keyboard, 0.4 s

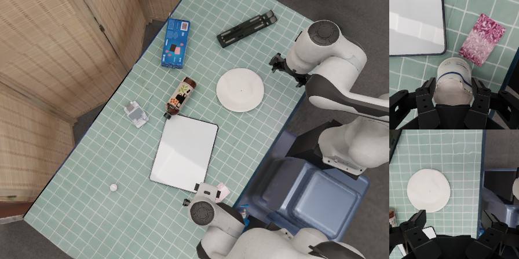R 305 1066 362, 0 100 0, 83 0 -56, 85. L 22 1308 -75, 1 100 0, 95 -1 -31, 55. Camera 1371, 0 99 17, 100 0 0

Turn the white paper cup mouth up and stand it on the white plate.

L> f1 q8 x1
